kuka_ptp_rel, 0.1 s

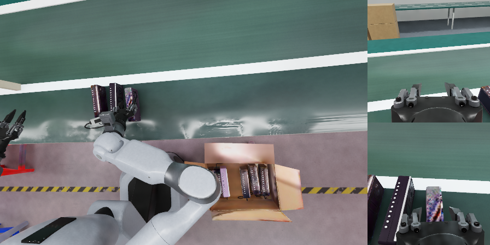R joints 5 46 -64 113 111 -10 62, 527 -103 81, 64 5 -76, 9 -100 0, 57. L joints 104 -17 -56 -133 -81 20 -30, 485 307 243, 88 -12 -47, -13 -99 0, 48. Camera 403 -503 954, 1 17 -99, -4 -98 -17

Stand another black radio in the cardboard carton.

R: PTP_REL {A1 -0.37, A2 0.14, A3 -0.04, A4 -0.35, A5 -0.39, A6 0.08, A7 -0.25}
R: GRIP(58.3)
L: GRIP(48.8)
